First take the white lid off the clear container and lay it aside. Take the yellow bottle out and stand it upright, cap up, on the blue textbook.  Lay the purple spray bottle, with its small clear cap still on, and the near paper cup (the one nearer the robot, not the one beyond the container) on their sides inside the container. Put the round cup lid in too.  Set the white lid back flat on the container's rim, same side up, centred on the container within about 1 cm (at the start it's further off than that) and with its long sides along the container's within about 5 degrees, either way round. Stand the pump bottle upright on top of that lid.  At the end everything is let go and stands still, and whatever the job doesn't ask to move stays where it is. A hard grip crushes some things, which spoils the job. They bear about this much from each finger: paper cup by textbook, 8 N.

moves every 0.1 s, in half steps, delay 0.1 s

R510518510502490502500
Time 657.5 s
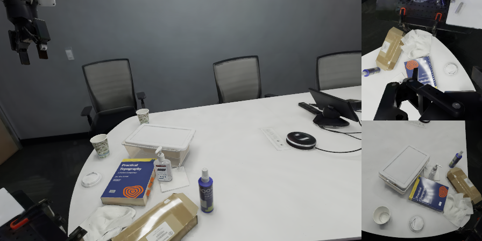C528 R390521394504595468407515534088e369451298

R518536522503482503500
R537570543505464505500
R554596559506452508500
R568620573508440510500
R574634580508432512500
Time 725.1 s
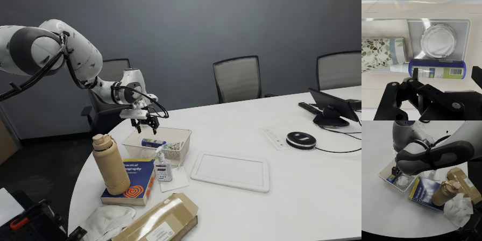C528 R445630466503600503405502530087e407508366

R553432430493442505500
R590462418493414505500
R616476411494396507500
R632486404494386507500
R636490405494384507500
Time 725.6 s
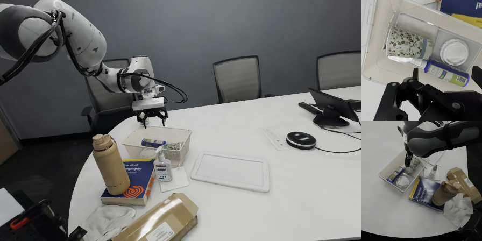C528 R460619456503600500401503489087e414500358

R628506404497396505460
R617524407499408506460
R605552405499422506462
R598572401501430506472
R596586399503436507482
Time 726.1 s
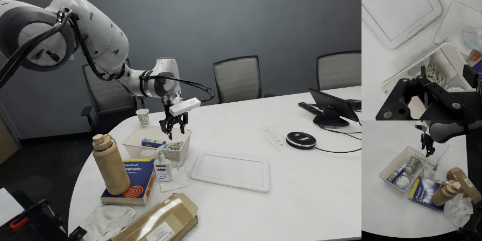C528 R487622435502600498422500437060e427501347

R600588401505438505491
R606588403505440503500
R609586406507442504500
R594590427507448504500
R578594444507456504500
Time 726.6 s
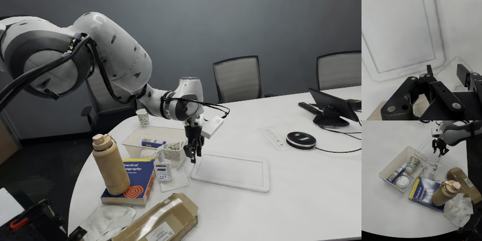C528 R507638411501600496449497414047e438511339

R548602478508470502500
R526606504508480502500
R509592523508486502500
R506574528508490502500
R508544526506492499500
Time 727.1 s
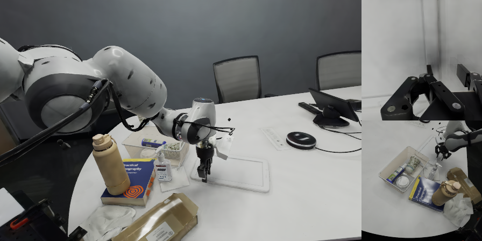C528 R514655403500600497461497408047e443524335

R511520525506494499500
R509504523506494499500
R504506517506494501500
R503506515504494501500
R501504515504494501500
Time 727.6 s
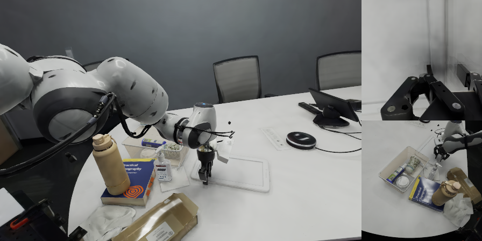C528 R515659404501600498461498408047e443529336

R499504512504494501500
R498502510
R499502506
hold
hold
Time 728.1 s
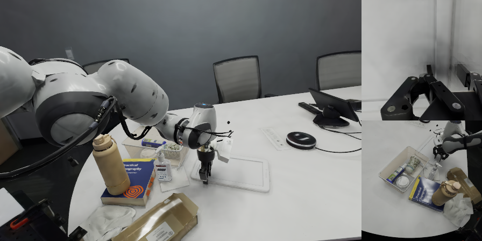C528 R515660406500600499464499407047e443531336

hold
hold
R498500502502502500460
R500504502502502500460
R498504502500502500460
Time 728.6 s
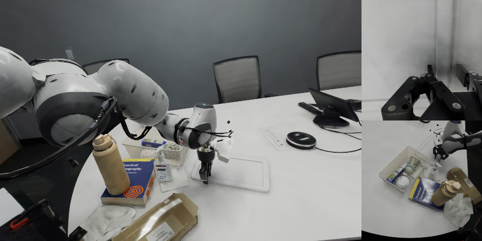C528 R515660406501600500464500407039e443531336

R497504497500500502466
R497506497500500502474
R497506497500500502475
R497506497498500502475
R497506497
R497480497
R497454497
R500420500
R503388503
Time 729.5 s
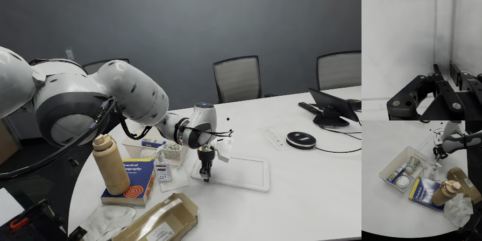C528 R515659407501600501464501407024e443530336

R509350506
R511324507
R511312507
R509310504
R488330508
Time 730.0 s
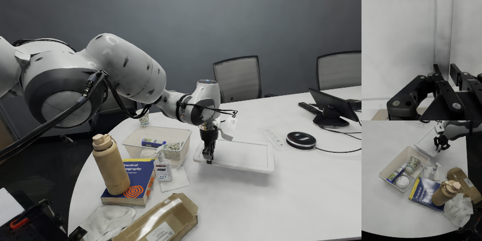C528 R520636412501600501463502407024e442520336

R468352513
R421398521
R381438527496500501490
R346472529
R331490530495502497490
